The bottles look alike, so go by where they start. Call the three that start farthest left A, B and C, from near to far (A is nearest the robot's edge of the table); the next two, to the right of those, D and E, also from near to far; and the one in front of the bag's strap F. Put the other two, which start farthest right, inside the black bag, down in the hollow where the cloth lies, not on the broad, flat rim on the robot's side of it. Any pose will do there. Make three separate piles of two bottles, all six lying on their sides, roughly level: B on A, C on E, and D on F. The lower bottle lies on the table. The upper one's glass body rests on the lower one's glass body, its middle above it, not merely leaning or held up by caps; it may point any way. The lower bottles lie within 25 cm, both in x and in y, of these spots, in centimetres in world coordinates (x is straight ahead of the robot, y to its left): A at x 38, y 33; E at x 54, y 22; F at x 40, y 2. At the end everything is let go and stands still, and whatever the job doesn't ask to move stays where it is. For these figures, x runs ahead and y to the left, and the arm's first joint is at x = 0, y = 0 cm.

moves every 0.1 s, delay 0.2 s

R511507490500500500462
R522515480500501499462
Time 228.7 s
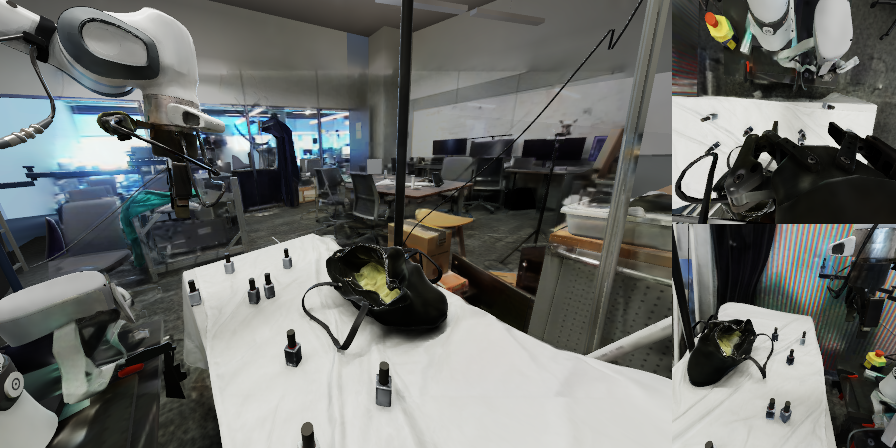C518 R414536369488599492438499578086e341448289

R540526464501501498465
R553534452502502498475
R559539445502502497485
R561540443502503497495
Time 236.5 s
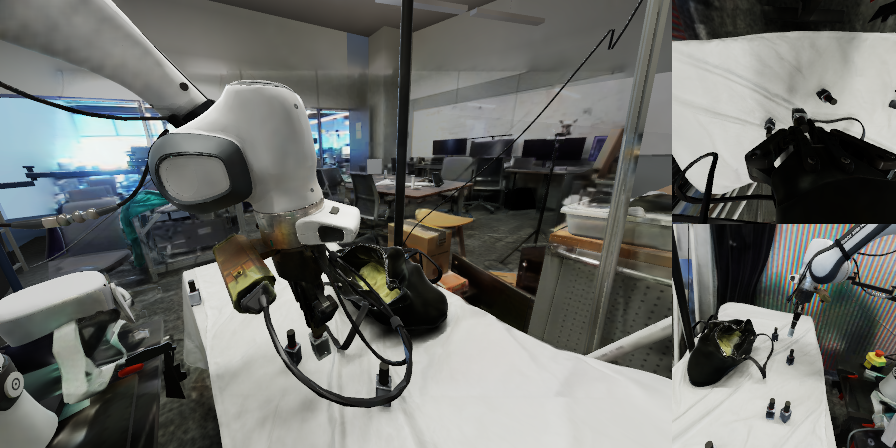C518 R486574335509599514446493584017e385445309

R530493584511502494490
R543501583511502494490
R552510583510501495490
R556516579508500496490
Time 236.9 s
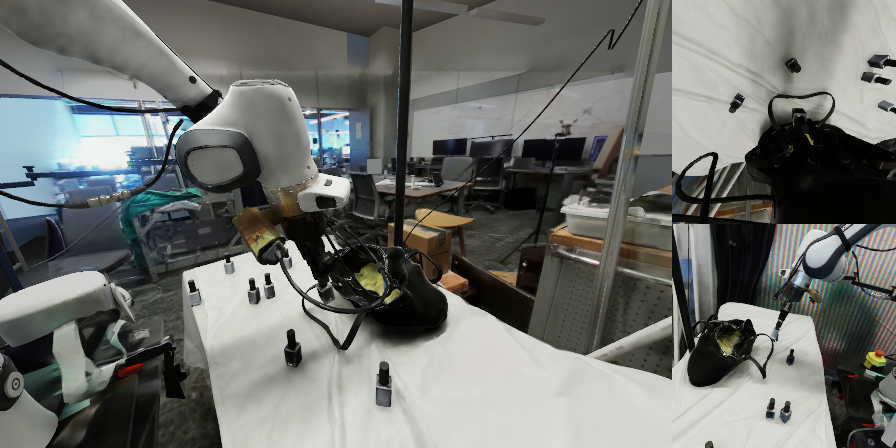C518 R489568361516595527446485583017e384445313

R557520576506500497490
R550519563504500498490
R542517551
R530513533
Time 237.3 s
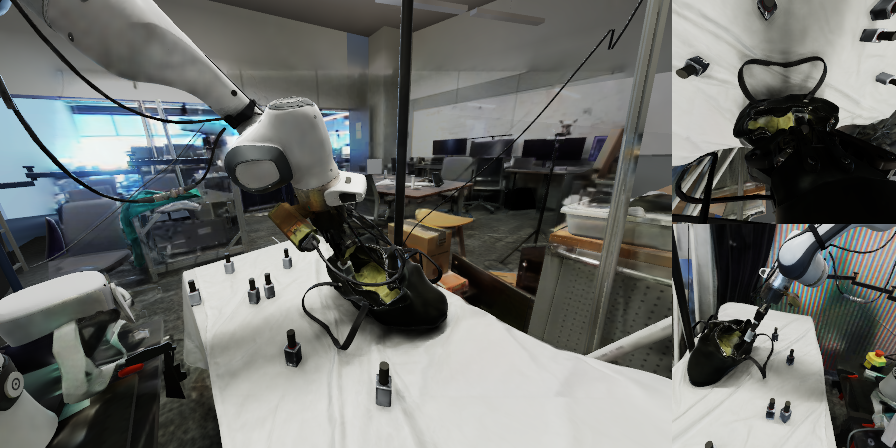C518 R500568382521591536445480581017e395449322

R520510520
R512507512
R508506509
R506505508
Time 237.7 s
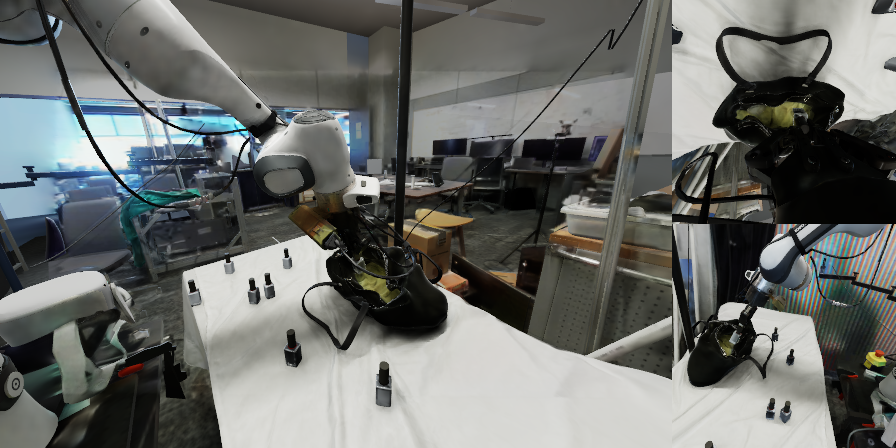C518 R508571391521590537444480580017e402454328

R505506508
R504506507
R503505505
R502504502
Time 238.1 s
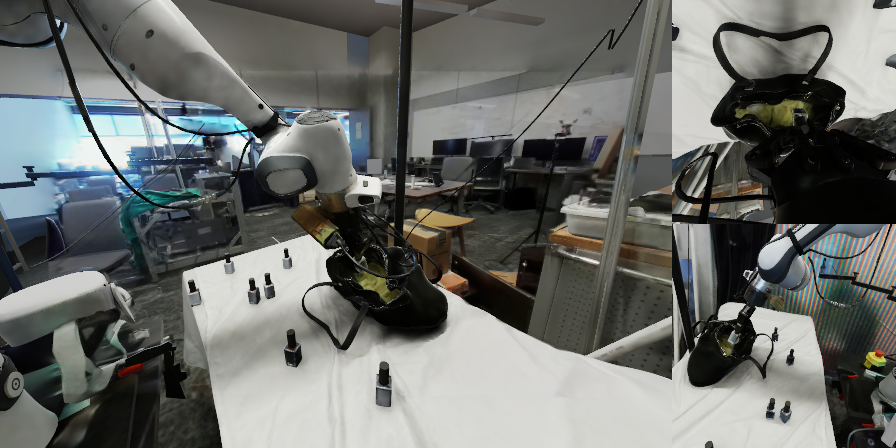C518 R509571392522590537445480581017e403455328

hold
R500499498
R499498498
R498498499
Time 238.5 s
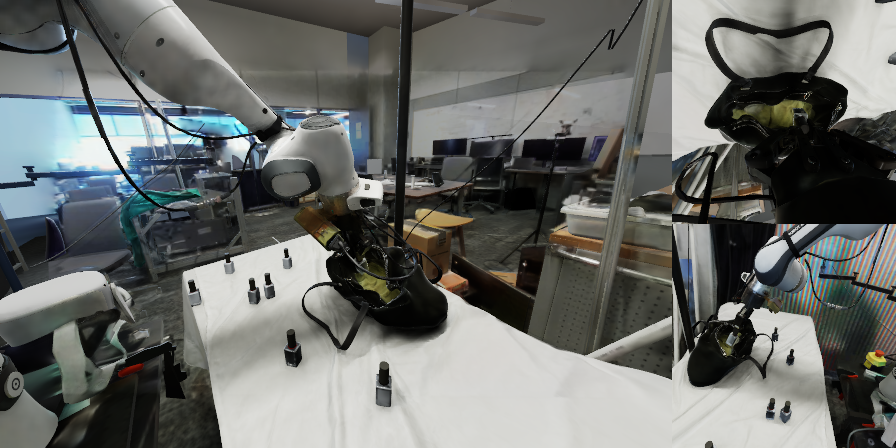C518 R510573394521590537445480581017e404456330

R498498499
R497498499
R497498499
R497498499
R498498499
R498498499
R498498499
R498499499
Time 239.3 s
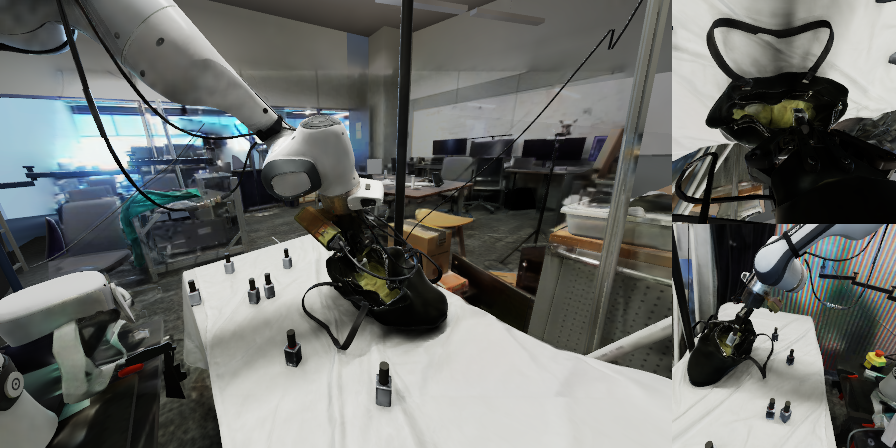C518 R510573393521590537445480581017e404456330

R498500499
R499501498
R499501498
R499501498
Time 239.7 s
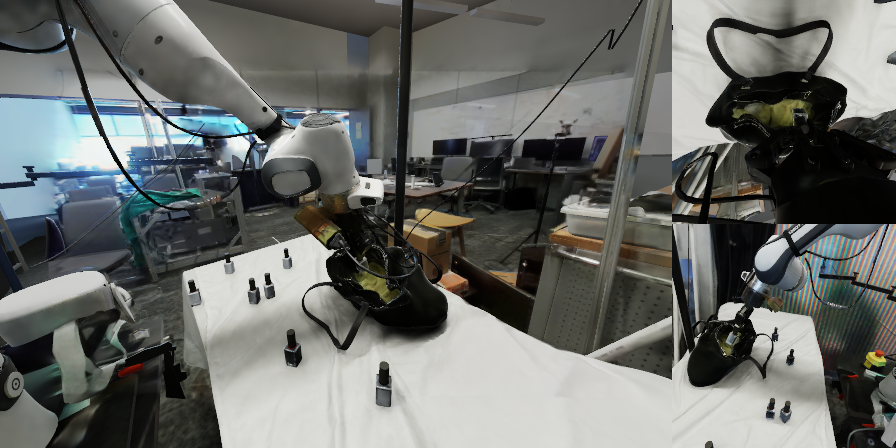C518 R510572393521590537445479581017e404456330

R501512503500501500490
R505523507
R509534512
R513543518
R518545521
R521544522501501497490
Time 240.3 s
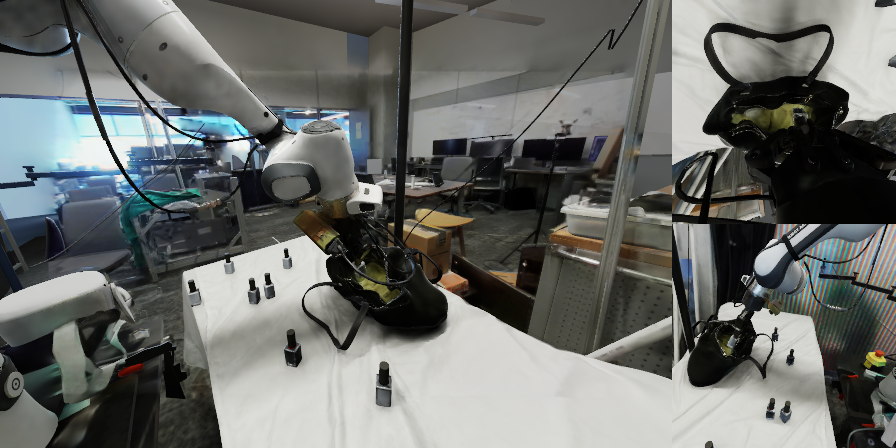C518 R508576394520591536446479581017e406457331

R522536519502501497490
R521530516502501497490
R516522511
R513515508
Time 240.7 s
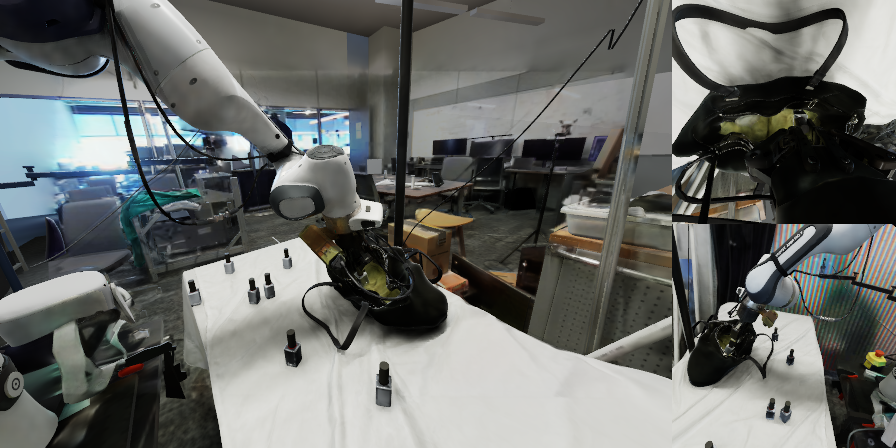C518 R510586398520591536447480582017e411463335

R511510506
R510507505
R509506505
R509506505
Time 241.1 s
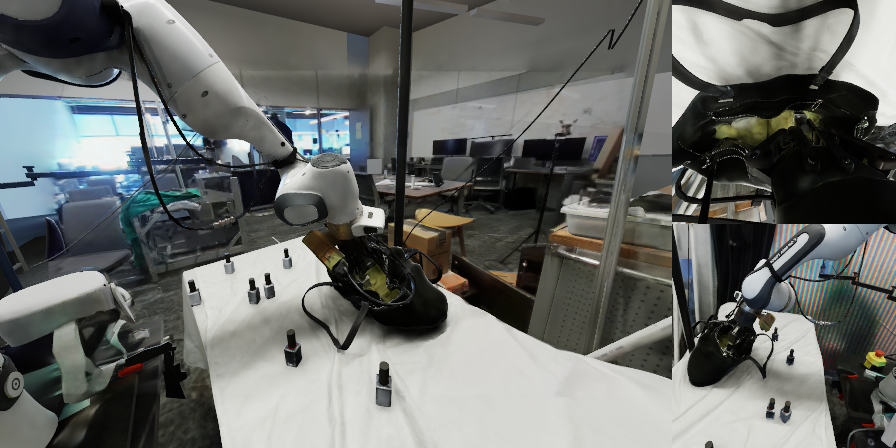C518 R512590399521591535447480582017e414465337

R509506504
R507505503
R505503502
R502500501
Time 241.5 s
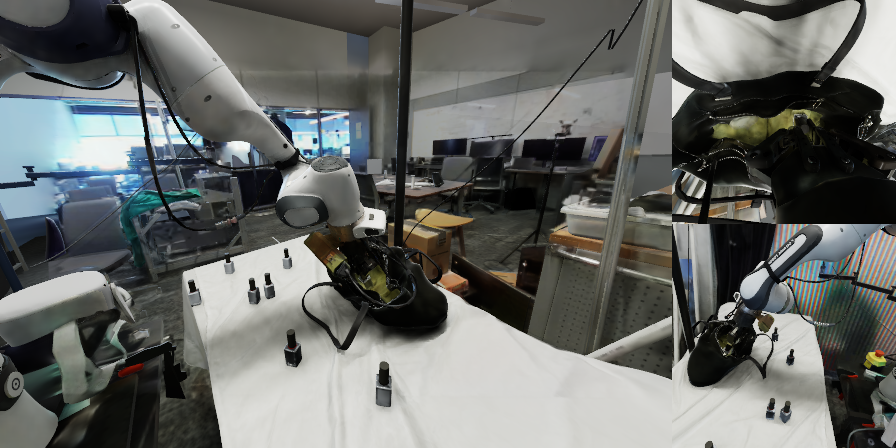C518 R513591400522590537447479582017e415466337

hold
hold
hold
hold
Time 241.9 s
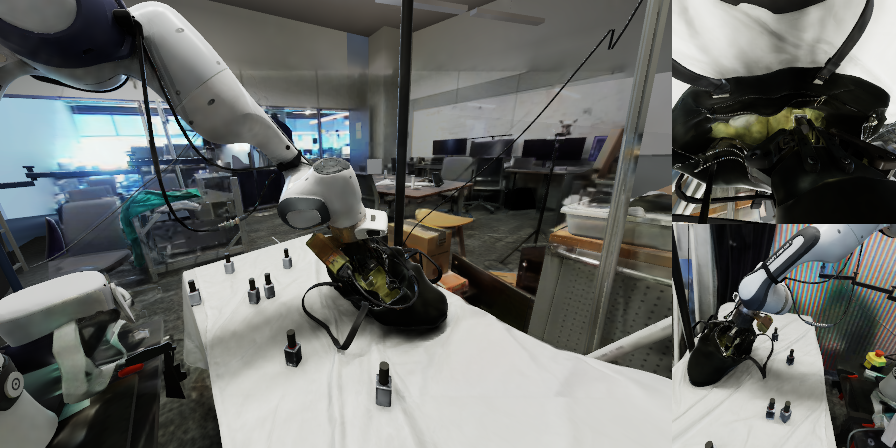C518 R514591401522590537447479582017e416467337

R499500499500500500519
R499500499500500500519
R499500499500500500519
R499501500500500501511
R499500500
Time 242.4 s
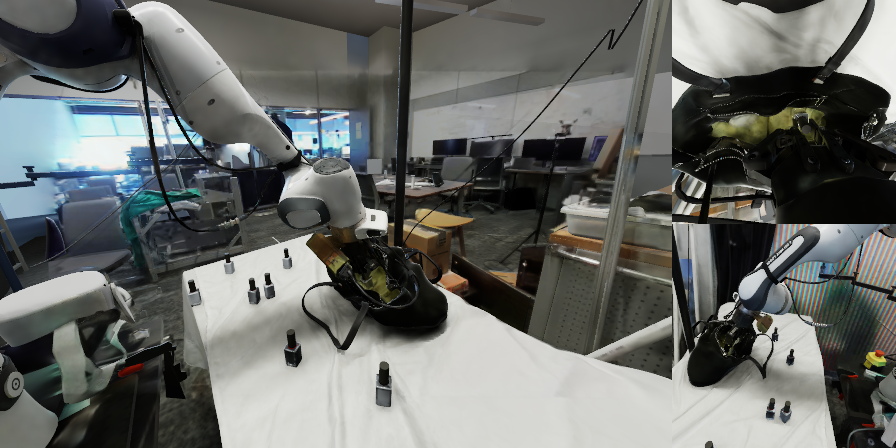C518 R514591401523590537447480582030e416467337

R499500500
hold
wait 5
R495484493
R492468486
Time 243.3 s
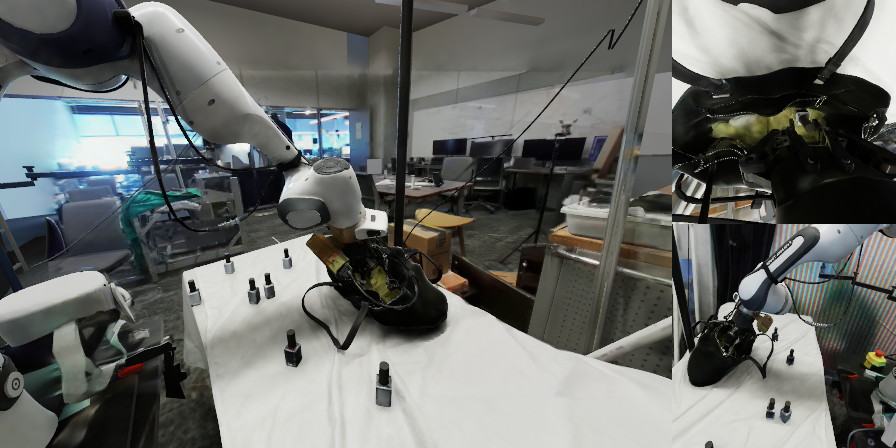C518 R514591401522590537447479582036e415467337

R487448468495492500500
R481434450491485501500
R480444426486478502500
R481461411484473502500
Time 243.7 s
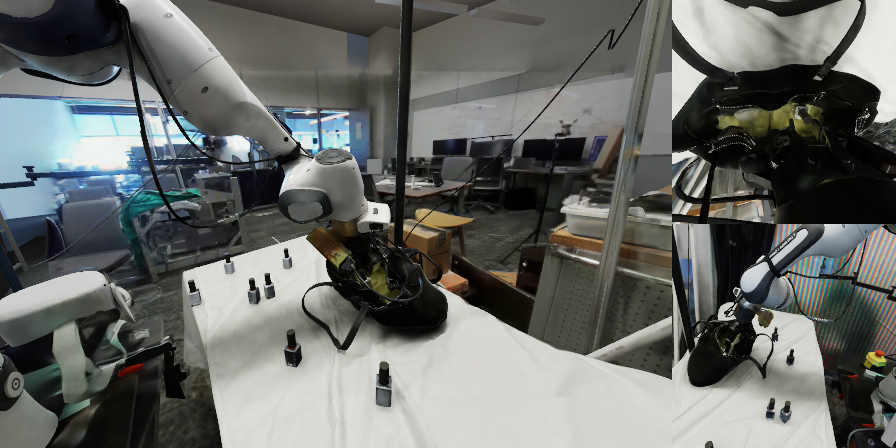C518 R515585397521591537443481580036e413464334

R486487402481468502500
R491507401480466502500
R496518404480465503500
R499522409480464503500
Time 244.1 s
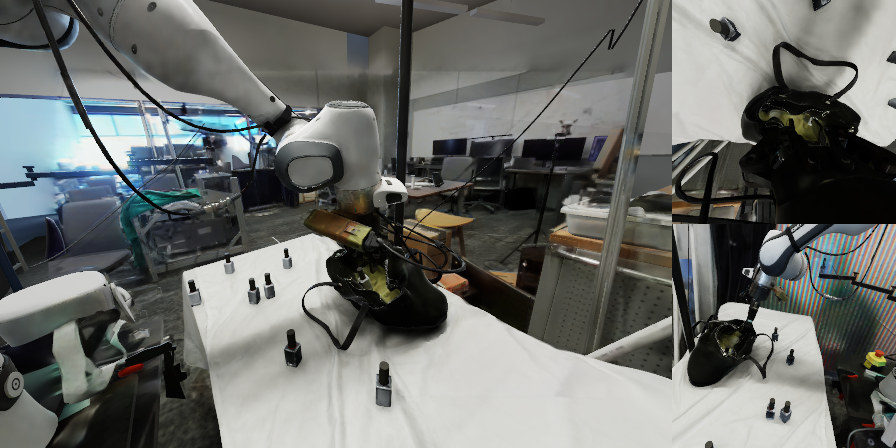C518 R513573372510596526424491564036e407456325

R502521415482468502500
R506519421484471501500
R507515438489478501500
R506512453492484501500
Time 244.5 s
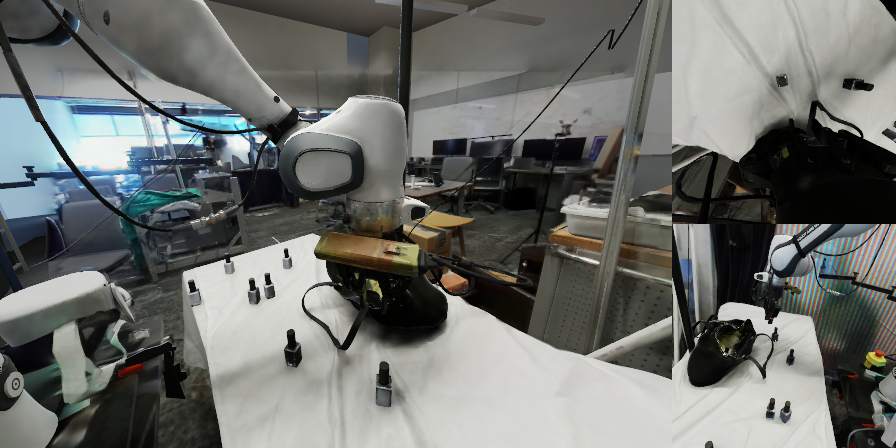C518 R513578343502600508407498537036e409456320

R505506474495491501500
R504502489497494500500
R503500498498496500500
R502499501499497499500
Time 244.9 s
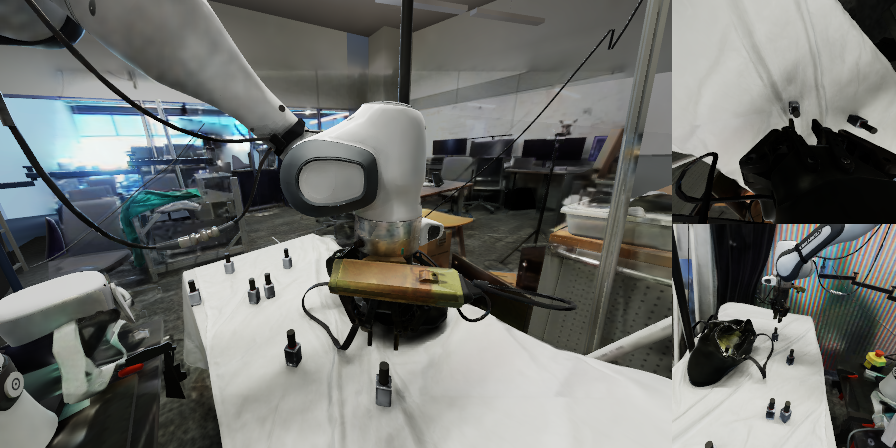C518 R514582328500600501403499523036e411457318

R502499501
R502499501
R502499501
hold
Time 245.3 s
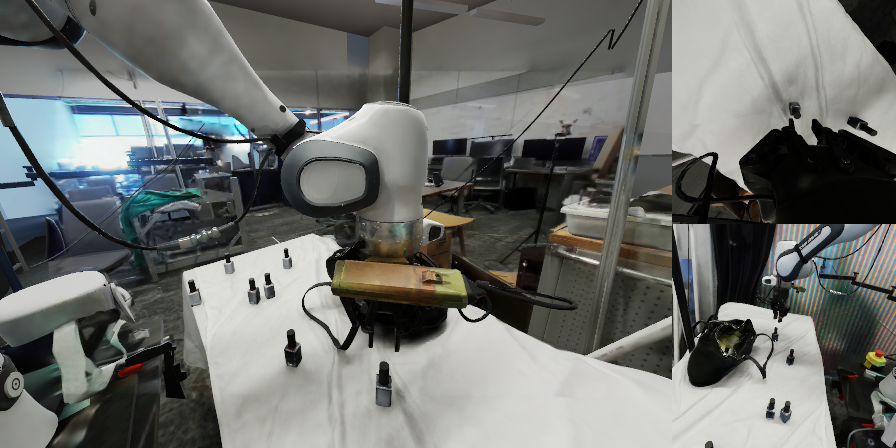C518 R514582328500600501402499522036e412457318

hold
hold
hold
hold
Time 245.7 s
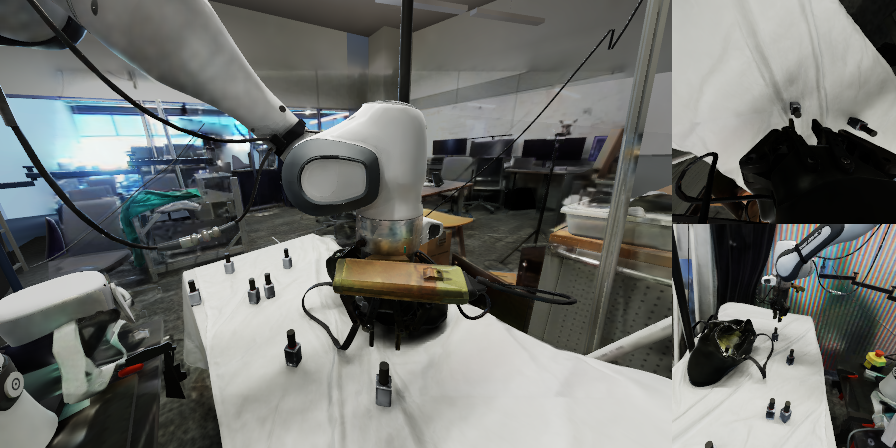C518 R514582328500600500402500520036e412457318

hold
R501512499499500500512
R501524500499500500512
R501536500499500500510
R501544501
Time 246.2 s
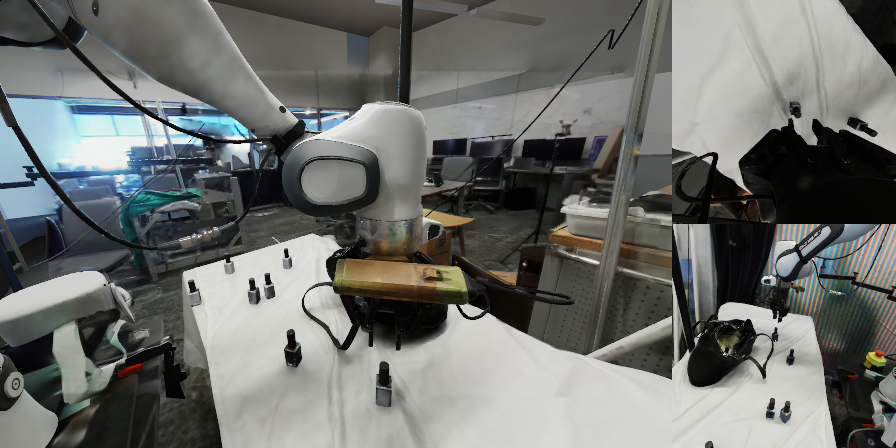C518 R514583328500600500402500520043e412458318

R500542501
R500537502
R500523503
R501511504
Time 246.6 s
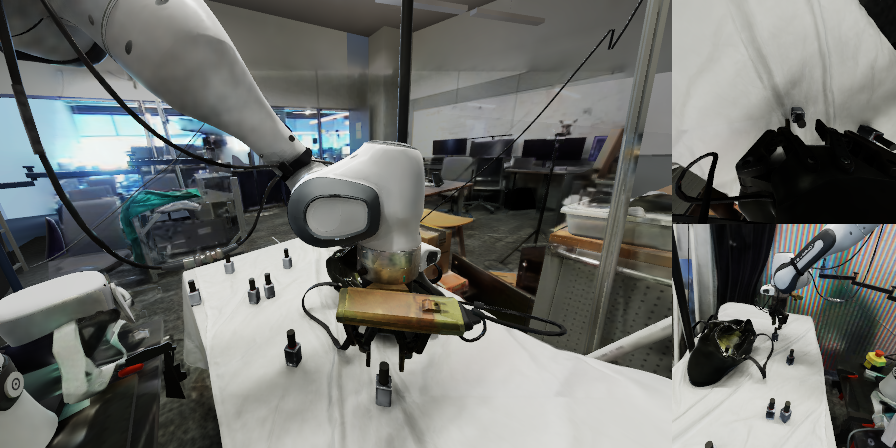C518 R515594328499600498402500520049e417462320

R501502504503501499500
R501498504503501499500
R501498504503502499500
R500499504503502500500
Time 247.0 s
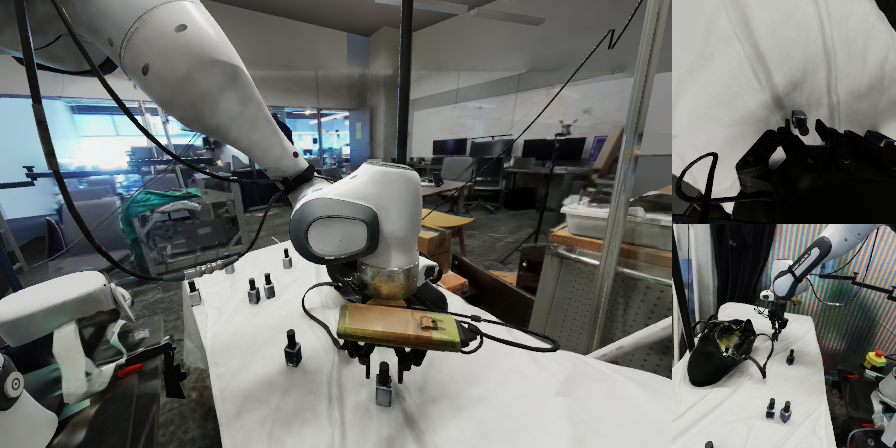C518 R515599328500600497402500519049e419464321

R500499503
R499499501
R499499500
hold
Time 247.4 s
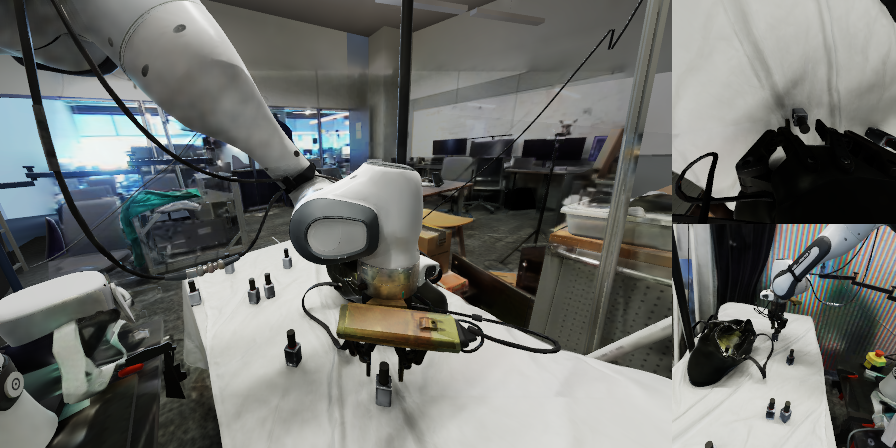C518 R515599328500600499402500521049e420464321

hold
hold
hold
hold
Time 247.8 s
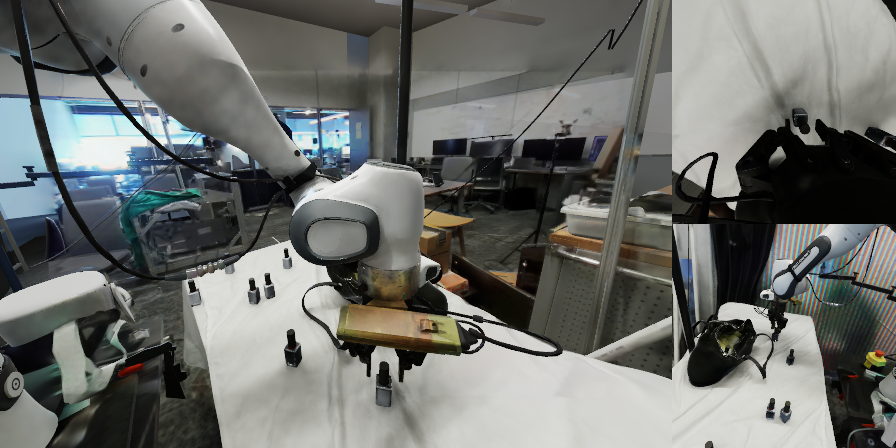C518 R515599328500600499402500521049e420464321

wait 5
R499500500500500500460
R499500500500500500460
R499500500500500500460
R499500500500500500464
R499500500500500500474
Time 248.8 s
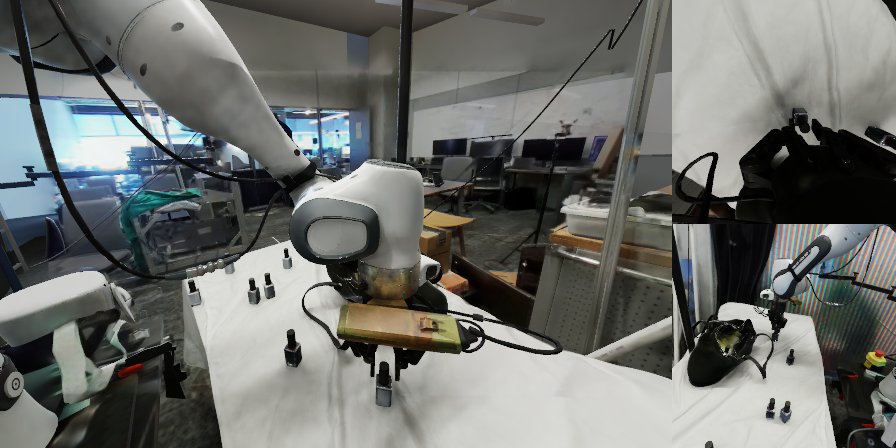C518 R515598329500600499402500521031e419464321

R499500500500500500483
R499500500500500500484
R499500500500500500484
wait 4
R500487500
R500475500
R491451504503506497490
R481432507506511495490
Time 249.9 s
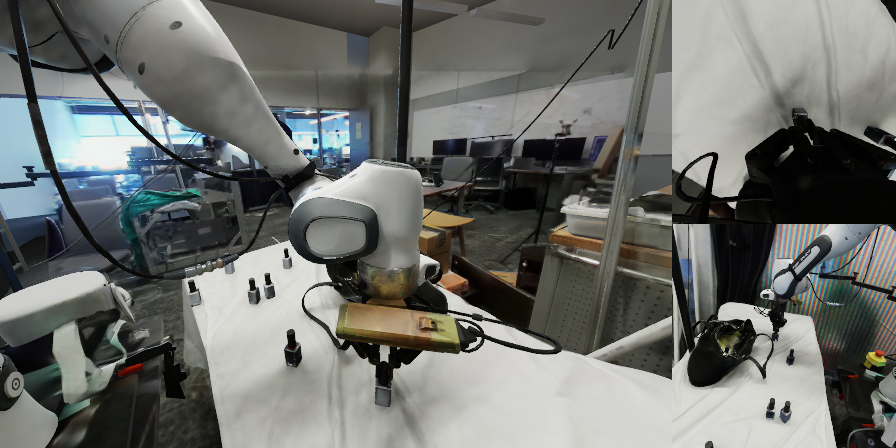C518 R515598329500600500402500521017e418463320

R465425520509518492490
R451425532511522491490
R449440554513525489490
R455456570514527488490
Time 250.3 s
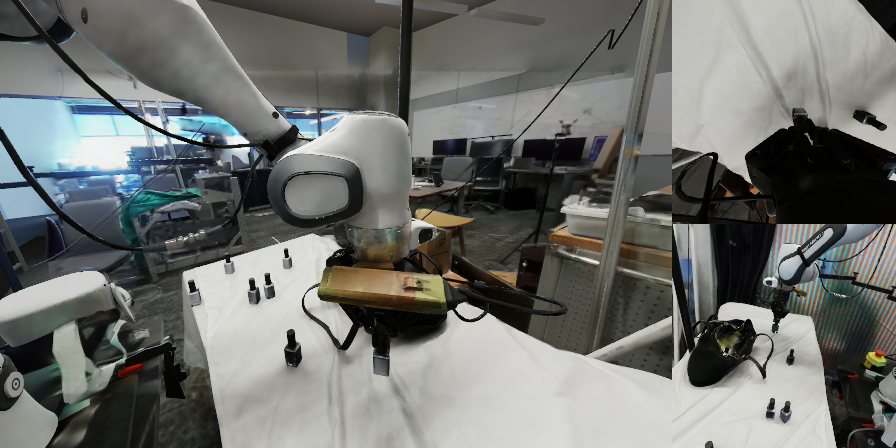C518 R512581332506600505405504531017e408455317

R465472582515529487490
R474482587515529487490
R486490588515529487490
R496495588515528488490
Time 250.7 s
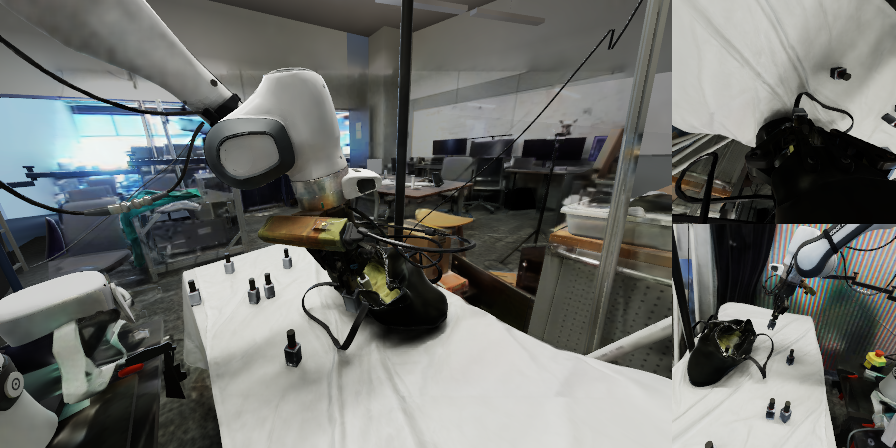C518 R500567353521596516417509555017e390446314

R513508578513525489490
R528521570511522491490
R536529551507516494490
R542532536504511496490
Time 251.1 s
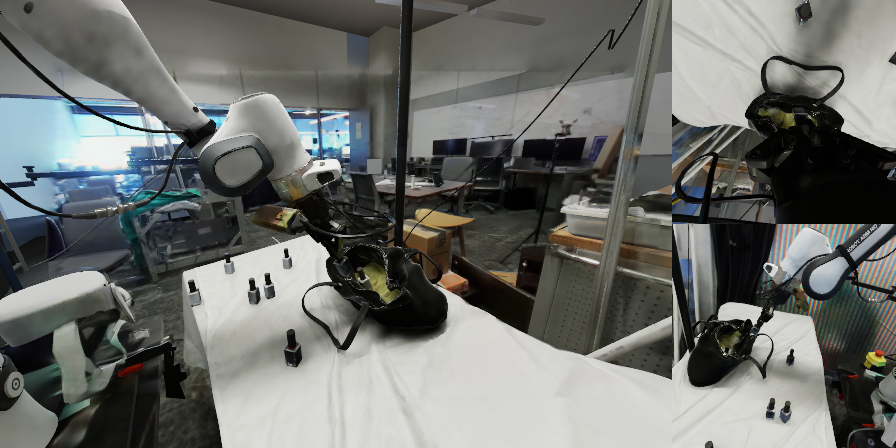C518 R496564379538590522435509576017e388447319

R538523521502506497490
R530513513501504497490
R522506508500502498490
R515501507
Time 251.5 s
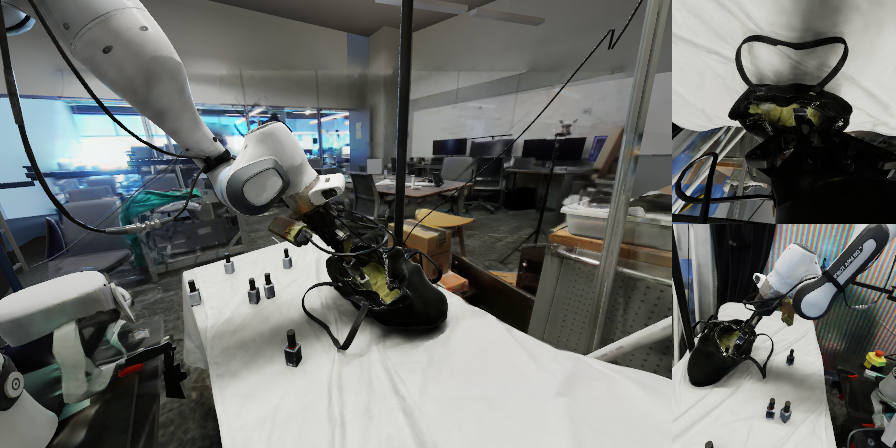C518 R502572388543588522444506583017e396451327

R512500507
R511501506
R509503505
R506504503
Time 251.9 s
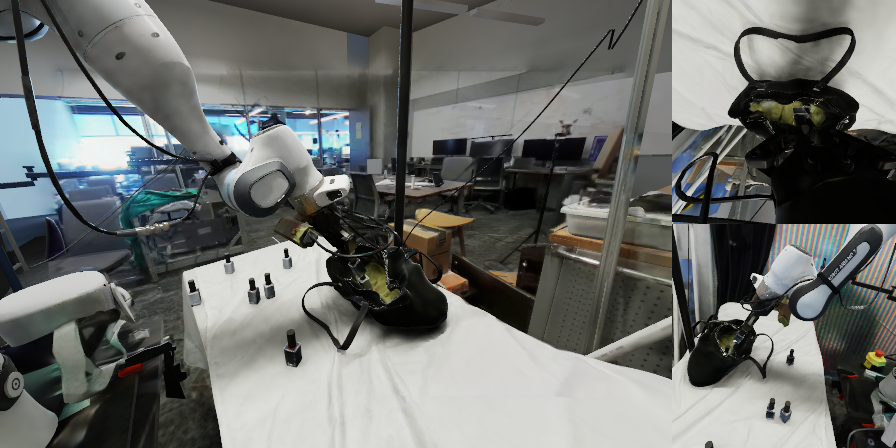C518 R505572389544587522445507583017e398452328

R504504502
R501502501
hold
R499498499
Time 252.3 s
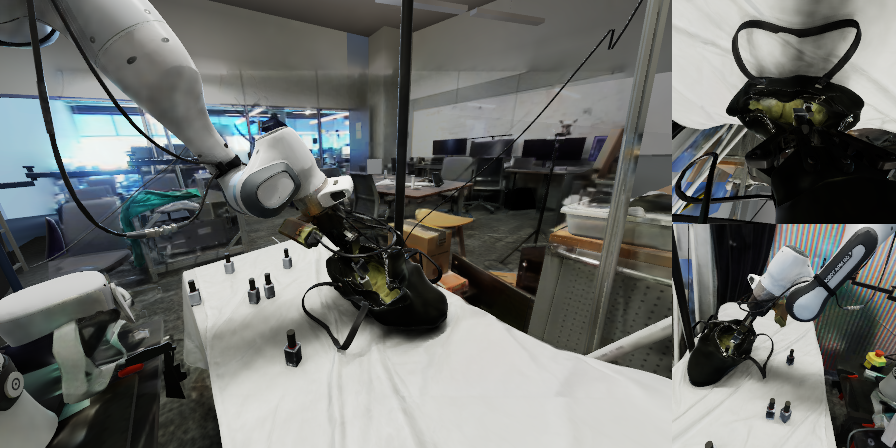C518 R507573390545587522445507583017e400454329

R498498499
R498498499
R498498499
R498498499
R498498499
R498498499
R498498499
R498498499
R498499499
R498500498
R498501498
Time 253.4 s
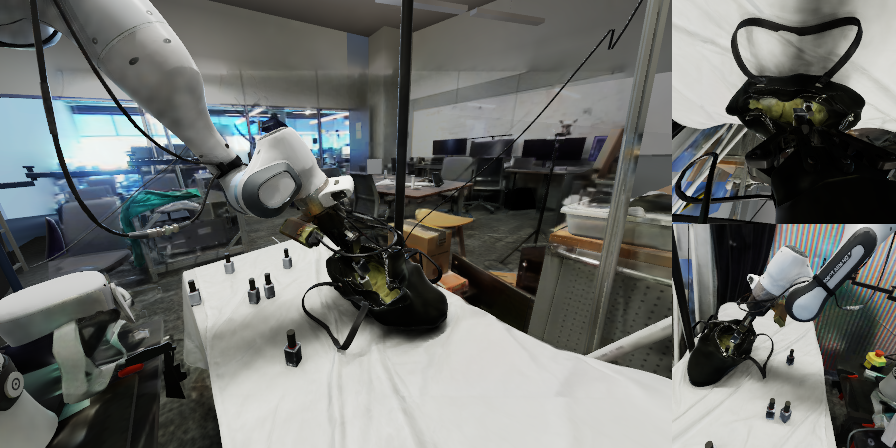C518 R508573391545587522445507583017e400454330

R497501498
R498501498
R498500499
hold
hold
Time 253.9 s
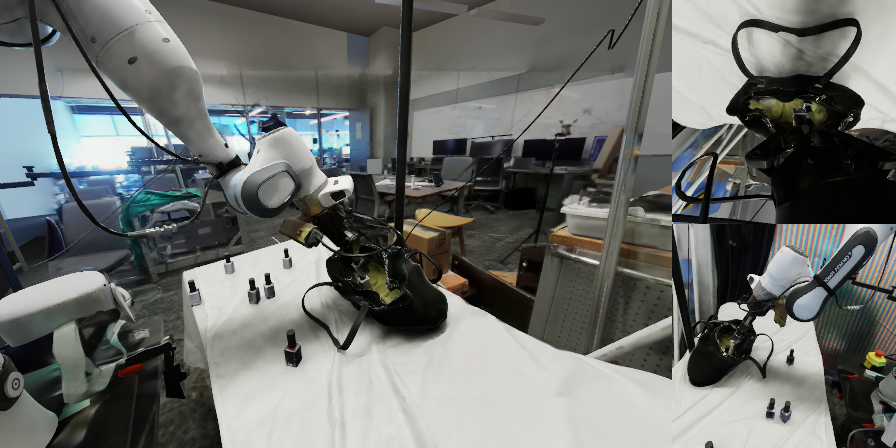C518 R507573390545587522445507583017e400454330

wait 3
R505512503
R511522505
R517534508
R524542512
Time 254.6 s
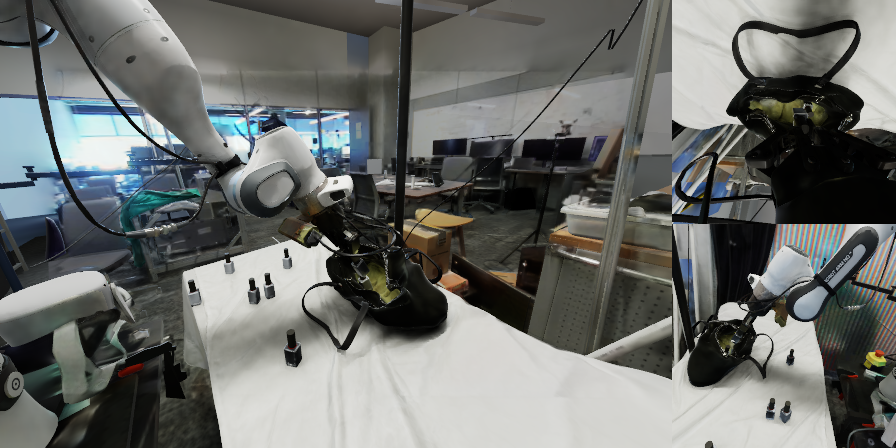C518 R507573390544587522445507583017e400454330

R529544515
R531543517
R529536516502500498490
R526530515502501498490
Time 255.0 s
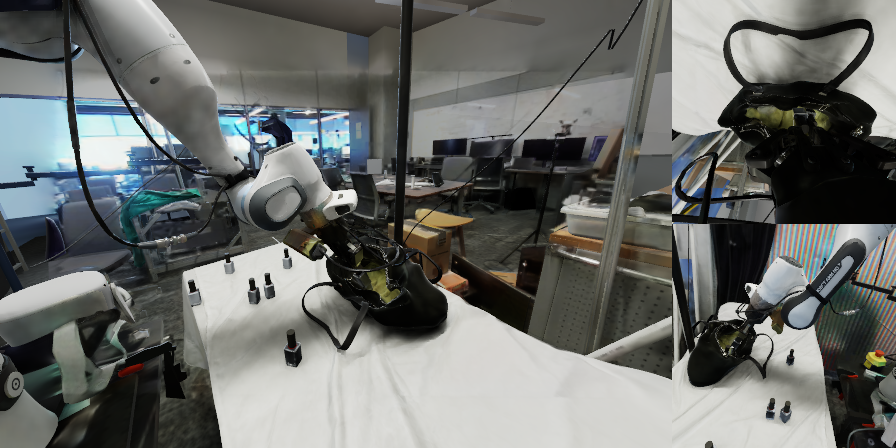C518 R509582391543588520445508583017e405458333

R518525510
R515517508
R512511506
R510508505503501499490
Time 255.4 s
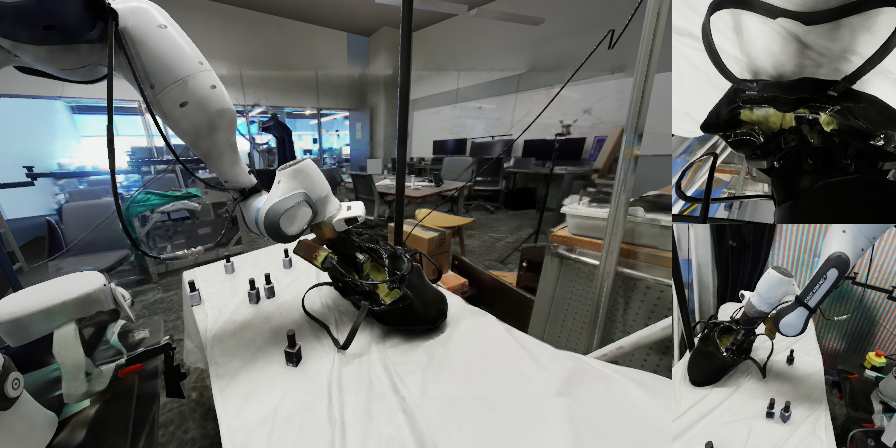C518 R513589393544588520445508583017e411463337

R509506505503501498490
R509506505502501498490
R508506505
R506505504
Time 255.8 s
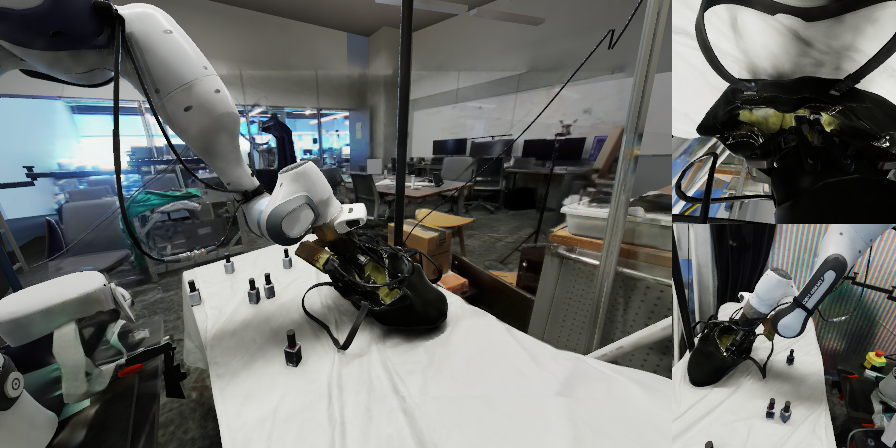C518 R514590394544587521446508584017e412464338

R504503503
R501500502
hold
R499498500
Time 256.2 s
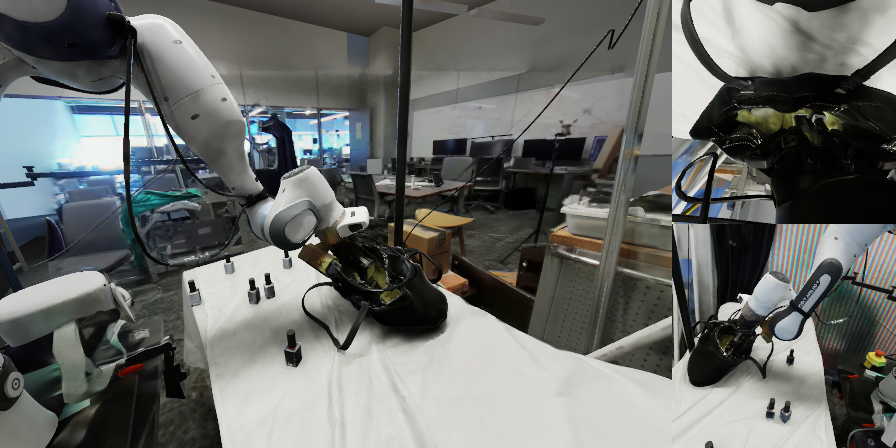C518 R516591395545587521446507584017e413466339

R498499500
R498499499
R499499498
R499499498
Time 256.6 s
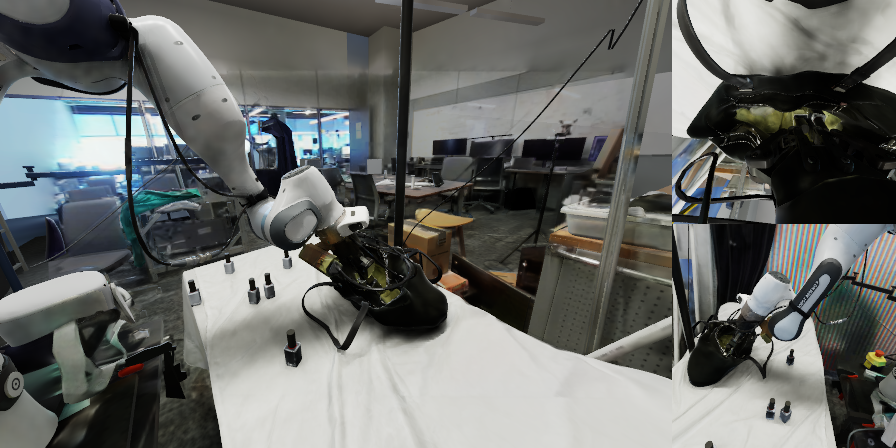C518 R516591395545587522446507584017e414466339

R499499497
R499499498
R498499499
R498499499
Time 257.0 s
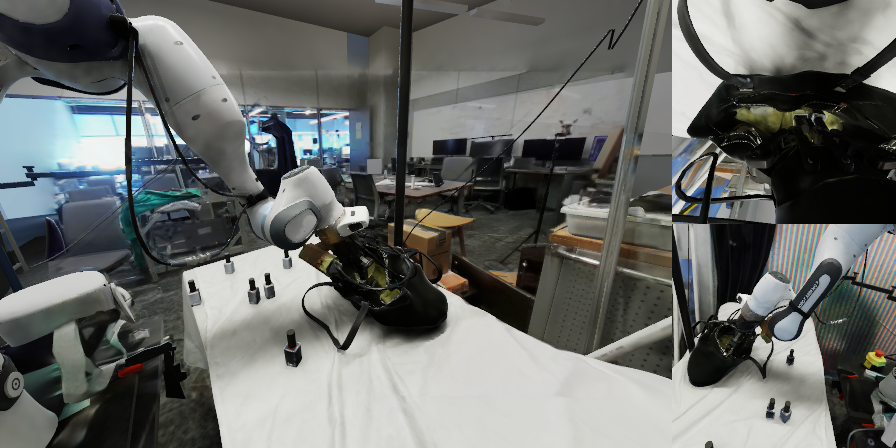C518 R516591395545587521446508584017e413466339

R498500499
R498500499
R498500499
R498500499
R498500499
R498499499500500501520
R499499499500500501520
R499499499501500501520
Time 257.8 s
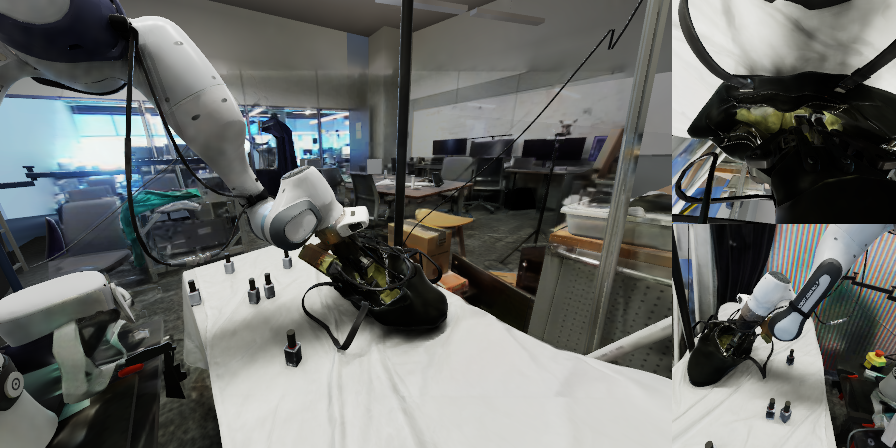C518 R516591395545587521446508584017e413466339

R499499499500500501511
hold
hold
hold
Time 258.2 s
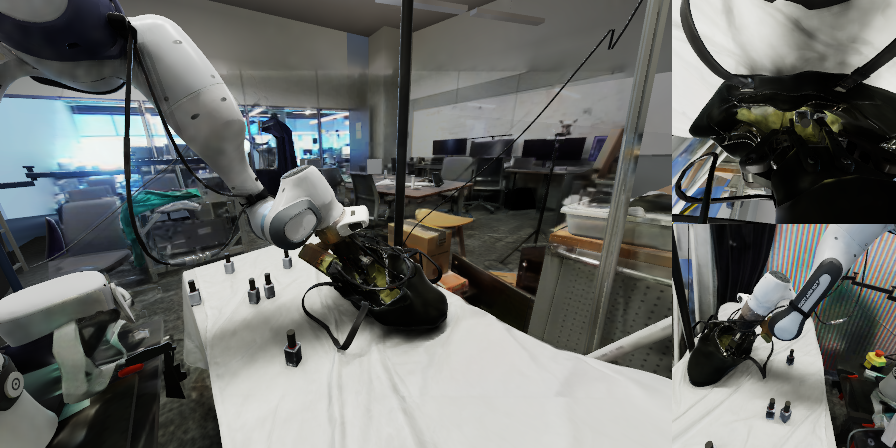C518 R516591395545587521446508584037e413466339

hold
hold
hold
hold
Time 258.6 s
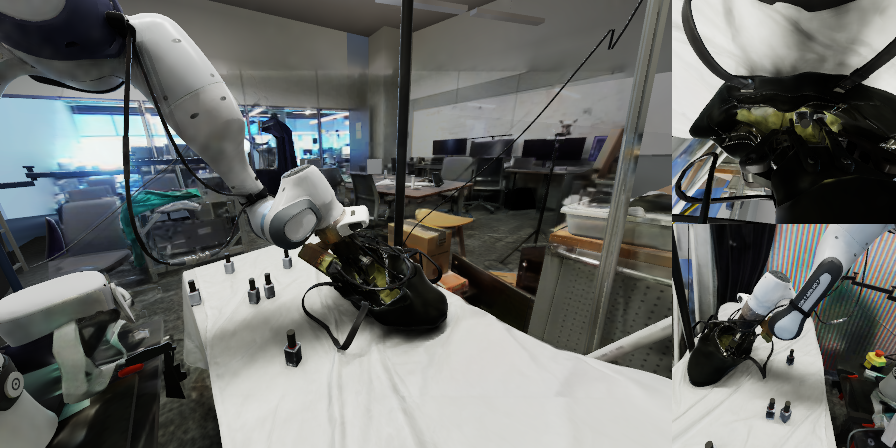C518 R516591395545587521446507584037e413466339

hold
R492485497
R484470493
R473457483499506510500
R464448474498513521500
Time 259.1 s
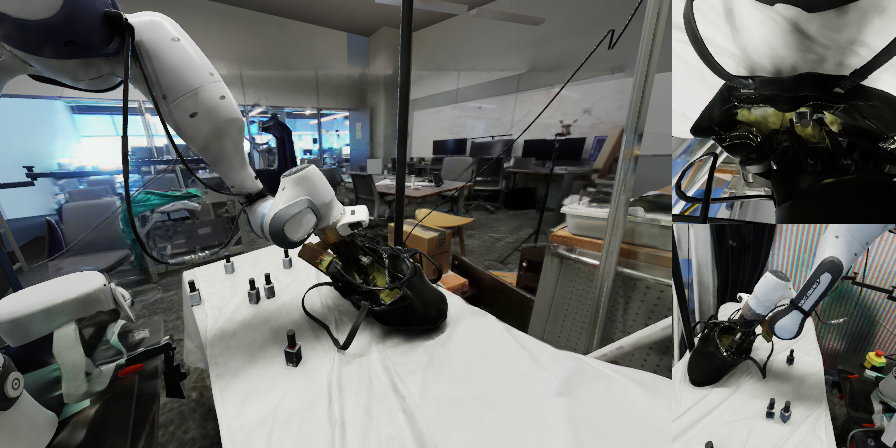C518 R516590395545587521446507584037e412465338

R462454465498518529500
R464463459499522533500
R471482456499523534500
R480500457498524534500
